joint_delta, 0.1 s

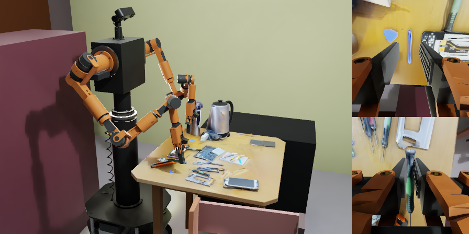R joints 138 -78 -122 -91 30 117 36, 443 -211 87, 18 0 -98, -2 -100 0, 9. L joints -112 -89 148 -112 -26 123 -70, 359 175 94, -5 0 -100, -1 -100 0, 29. Camera 938 -1679 890, -32 88 -34, 94 34 0

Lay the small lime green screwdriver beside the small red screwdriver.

R500455476532476486527491 L500500500500500500500501
